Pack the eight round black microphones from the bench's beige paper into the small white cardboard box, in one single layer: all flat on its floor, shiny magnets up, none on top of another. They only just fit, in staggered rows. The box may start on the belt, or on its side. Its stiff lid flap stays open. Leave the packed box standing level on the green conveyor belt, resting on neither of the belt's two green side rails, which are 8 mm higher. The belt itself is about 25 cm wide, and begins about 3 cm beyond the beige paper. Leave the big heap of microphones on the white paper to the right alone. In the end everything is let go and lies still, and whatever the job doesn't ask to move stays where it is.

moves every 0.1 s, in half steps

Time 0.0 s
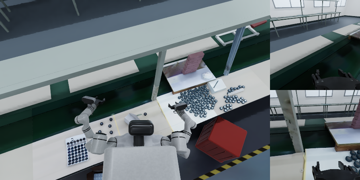C560 R582830405478558578596500527064e575791295 L418799404520558579597501475065e420788306

R496500497500494498478 L499504488494504503478
R489500493500488498479 L497508476491508507478
R471498479495470495486 L493520440476522519485
R458494467493452491500e579470504 L489532409463534527500
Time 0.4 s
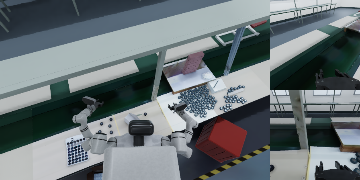C560 R577830402467560573591498542044e580789296 L417802395523569569593505464043e413784306

R446490458494436487500e595458521 L478536388456542534500
R446490452494428483500 L477540378452544536500
R440488451492424483500 L477540376450544538500
R438486453492422483500 L477538376450546538500e431432494
